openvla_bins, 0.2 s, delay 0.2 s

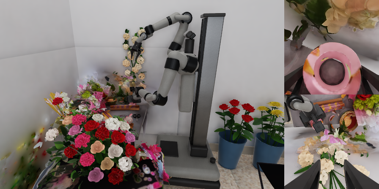R -66 -289 1390, -29 89 36, -95 -32 3, 34. L -86 68 1549, -20 39 90, 96 -10 26, 75. Camera 631, 0 -94 -34

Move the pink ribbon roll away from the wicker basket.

128 128 128 128 128 128 98 128 128 128 128 128 128 252
